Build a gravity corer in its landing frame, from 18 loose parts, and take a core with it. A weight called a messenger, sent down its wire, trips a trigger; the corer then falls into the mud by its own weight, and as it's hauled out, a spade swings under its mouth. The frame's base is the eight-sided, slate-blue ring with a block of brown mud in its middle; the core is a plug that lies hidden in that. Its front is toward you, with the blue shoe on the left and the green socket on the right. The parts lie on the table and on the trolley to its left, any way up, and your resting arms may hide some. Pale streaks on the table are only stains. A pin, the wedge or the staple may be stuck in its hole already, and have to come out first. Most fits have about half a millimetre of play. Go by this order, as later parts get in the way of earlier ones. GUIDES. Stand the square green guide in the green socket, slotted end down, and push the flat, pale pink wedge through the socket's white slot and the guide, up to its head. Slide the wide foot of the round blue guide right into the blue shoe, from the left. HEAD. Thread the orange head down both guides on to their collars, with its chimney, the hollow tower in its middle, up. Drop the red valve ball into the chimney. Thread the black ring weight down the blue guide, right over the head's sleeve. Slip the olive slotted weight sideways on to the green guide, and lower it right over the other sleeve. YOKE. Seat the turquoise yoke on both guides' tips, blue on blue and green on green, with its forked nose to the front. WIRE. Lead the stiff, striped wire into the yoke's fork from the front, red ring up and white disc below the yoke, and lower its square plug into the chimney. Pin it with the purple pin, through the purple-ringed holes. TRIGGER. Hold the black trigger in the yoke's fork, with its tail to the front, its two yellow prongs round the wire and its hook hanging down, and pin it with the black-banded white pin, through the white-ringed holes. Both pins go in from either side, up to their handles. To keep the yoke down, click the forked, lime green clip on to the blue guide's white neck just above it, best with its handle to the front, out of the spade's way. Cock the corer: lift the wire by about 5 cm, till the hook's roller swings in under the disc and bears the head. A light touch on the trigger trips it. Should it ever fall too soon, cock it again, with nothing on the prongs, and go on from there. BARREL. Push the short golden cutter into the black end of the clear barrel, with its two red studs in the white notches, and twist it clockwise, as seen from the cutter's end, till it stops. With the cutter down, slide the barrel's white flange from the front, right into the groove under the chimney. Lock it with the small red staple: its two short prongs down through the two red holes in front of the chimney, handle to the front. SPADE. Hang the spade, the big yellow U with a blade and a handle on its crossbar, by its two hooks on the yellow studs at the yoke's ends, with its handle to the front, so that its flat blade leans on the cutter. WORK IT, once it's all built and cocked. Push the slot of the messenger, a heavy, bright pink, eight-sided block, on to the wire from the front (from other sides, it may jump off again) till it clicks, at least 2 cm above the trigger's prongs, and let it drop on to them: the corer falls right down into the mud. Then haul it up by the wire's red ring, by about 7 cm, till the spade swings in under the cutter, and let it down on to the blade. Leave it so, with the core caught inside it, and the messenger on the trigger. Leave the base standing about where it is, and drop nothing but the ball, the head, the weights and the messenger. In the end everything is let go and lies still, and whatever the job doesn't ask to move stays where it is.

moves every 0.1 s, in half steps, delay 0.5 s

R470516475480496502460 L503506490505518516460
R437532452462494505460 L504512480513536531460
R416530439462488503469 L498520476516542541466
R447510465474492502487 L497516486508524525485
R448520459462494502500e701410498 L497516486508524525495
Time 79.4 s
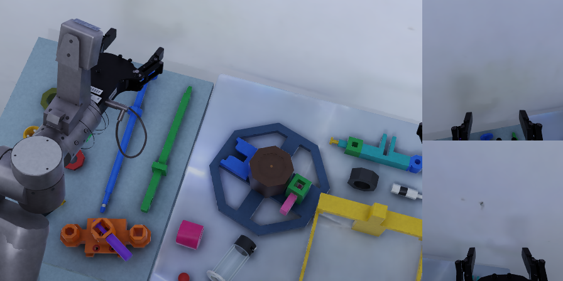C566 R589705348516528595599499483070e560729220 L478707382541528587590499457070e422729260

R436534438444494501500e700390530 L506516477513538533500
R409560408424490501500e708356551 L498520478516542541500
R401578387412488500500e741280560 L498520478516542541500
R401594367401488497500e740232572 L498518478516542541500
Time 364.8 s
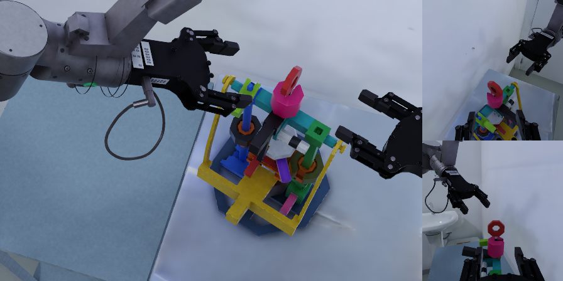C566 R545673335417498556556501583048e616670221 L513665343584552517520500402061e388657299

R427498541
R430496543502500498500
R441496536
R452496527
R470496519
R477496514
R489498509
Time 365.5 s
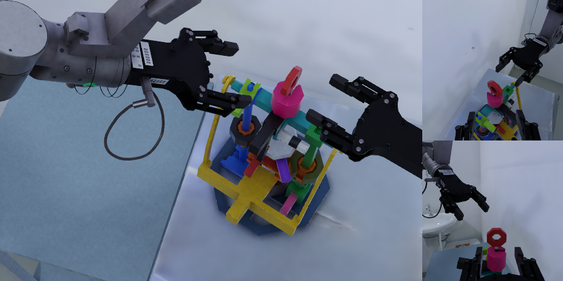C566 R532673343417499556556501583048e614672229 L513665343584552517520500402061e388657299

R496498504e496510504
hold
hold
hold
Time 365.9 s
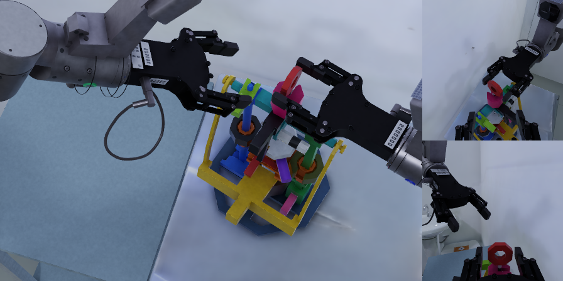C566 R526673347417499556556501583048e612673234 L513665343584552517520500402061e388657299

hold
R500498500500500500460
R500498500500500500460
R500498500500500500463
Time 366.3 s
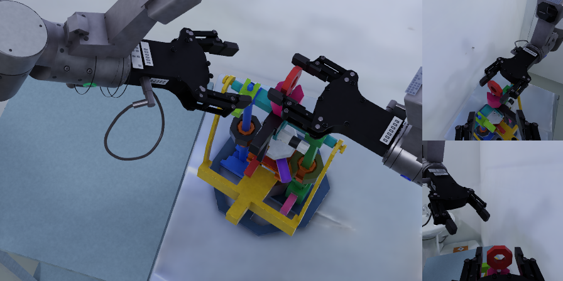C566 R526673347417499556556501583048e611674235 L513665343584552517520500402061e388657299

R500498500500500500465
R500498500500500500465
R500498500500500500465
hold
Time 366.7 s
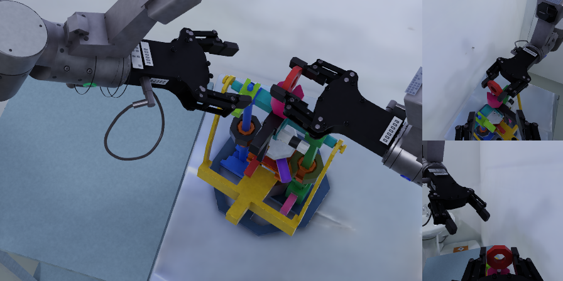C566 R526673347417499556556501583036e611674235 L513665343584552517520500402061e388657299

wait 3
R500490500
R500480500
R500462500
R500446500
R498432498
R498430498506498501490
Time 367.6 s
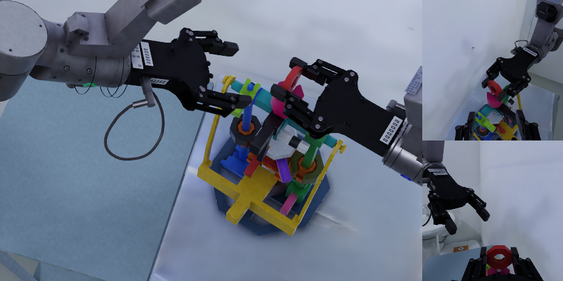C566 R526673347417500556556501583036e611674235 L513665343584552517520500402061e388657299

R500434498506500501490
R502438500
R500448498
R500456500
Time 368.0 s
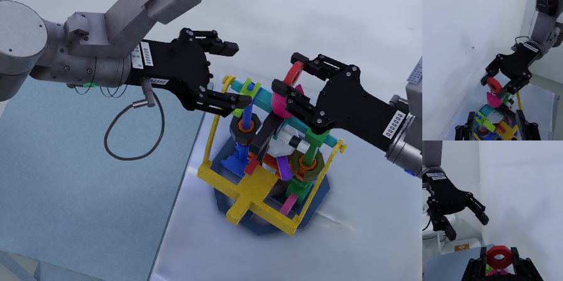C566 R526667347417502556556502583036e611672236 L513665343584552517520500402061e388657299

R500464500
R502466500
R502472500
R500476500
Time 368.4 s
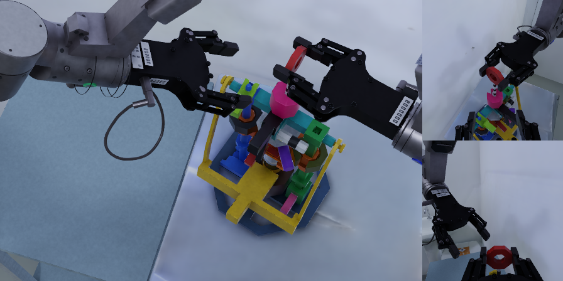C566 R526660347417501556556501583036e612670236 L513665343584552517520500402061e388657299

R500482500
R500482500
R502482500
R502482500
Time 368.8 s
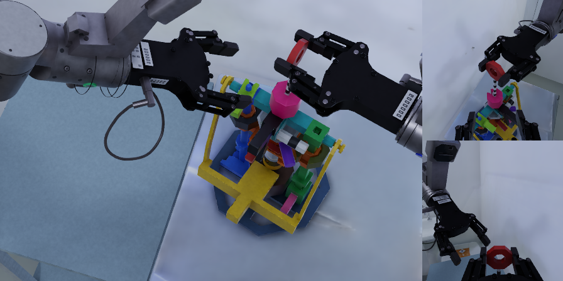C566 R526658347417501556556501583036e612669236 L513665343584552517520500402061e388657299

R500484500
R500490500
R500494500
hold
hold
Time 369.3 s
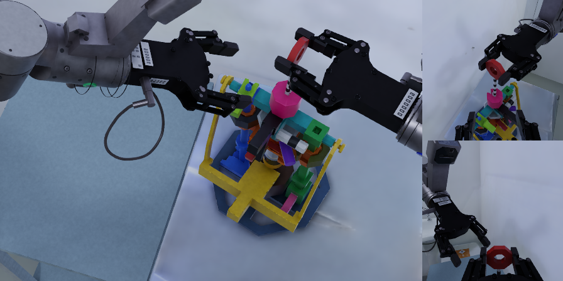C566 R526657347417500556556501583036e612669236 L513665343584552517520500402061e388657299

R500504500
R500508500
R500512500
R500514500
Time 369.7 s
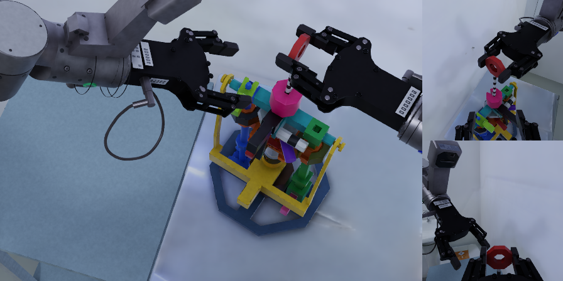C566 R526655347417499556556500583036e612669236 L513665343584552517520500402061e388657299

R500514500
R500514500
R500514500
R500514500
R500512500
R500508500
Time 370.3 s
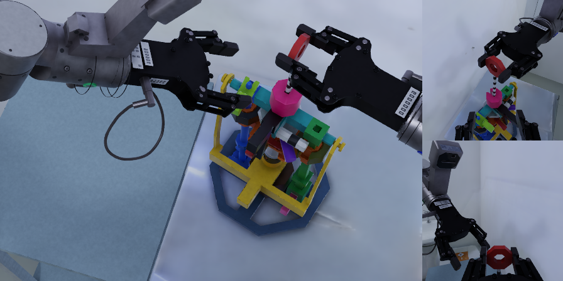C566 R526656347417498556556500583036e612669236 L513665343584552517520500402061e388657299

R500504500
hold
hold
hold
hold
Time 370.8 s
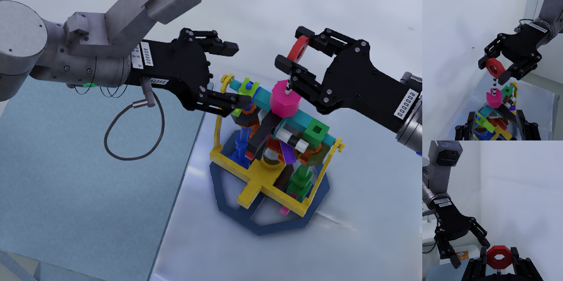C566 R526657347417499556556500583036e612669236 L513665343584552517520500402061e388657299

R500504502
R500508502
R500506500
R500506500
R500504500
R500504502
R500504502
R500506500
R498504500
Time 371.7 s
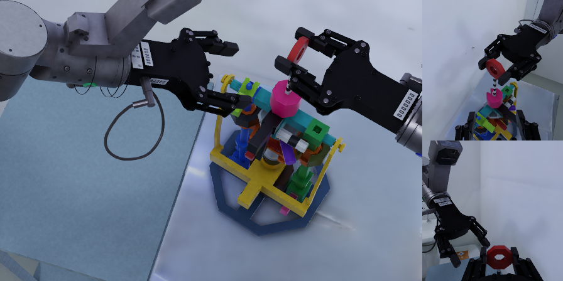C566 R526657347417499556556500583037e612669236 L513665343584552517520500402061e388657299

R498504500
hold
hold
hold
hold
R500502500498498500525
R500502500498498500525
R500502500500500500522
R500498500500500500506
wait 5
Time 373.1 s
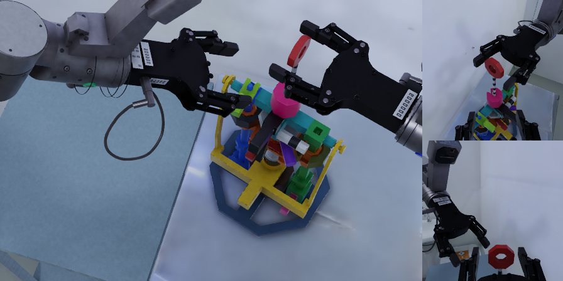C566 R526658347417499556556500583060e611670236 L513665343584552517520500402061e388657299

R519498488
R538500474
R561500462
R570500453
R574500455
R570502455
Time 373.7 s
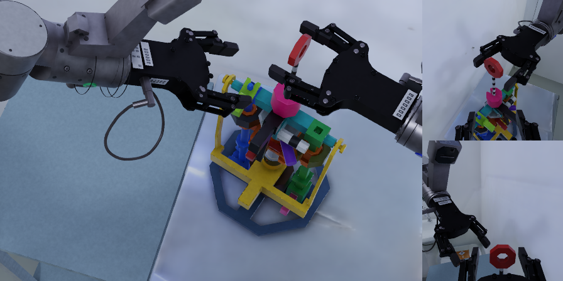C566 R526658347417499555555501583060e612669234 L513665343584552517520500402061e388657299

R557502463
R547502470
R525500484
R510500495
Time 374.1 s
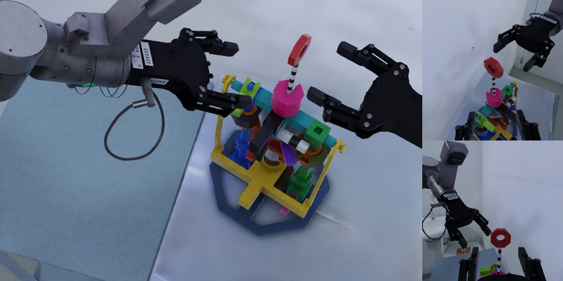C566 R541657337417499555555501583060e616668223 L513665343584552517520500402061e388657299

hold
hold
hold
hold
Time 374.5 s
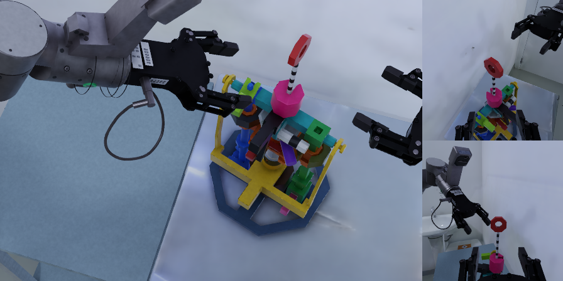C566 R549658332417500556556501583060e617667216 L513665343584552517520500402061e388657299

hold
hold
hold
hold
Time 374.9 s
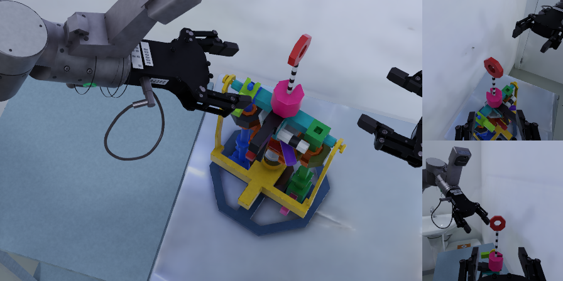C566 R549658332417499556556501583060e617667216 L513665343584552517520500402061e388657299

hold
hold
hold
hold
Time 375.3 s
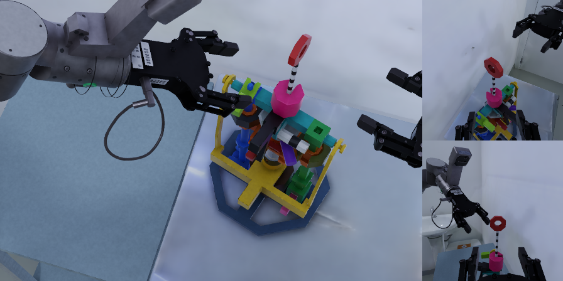C566 R549658332417499556556501583060e617667216 L513665343584552517520500402061e388657299

done
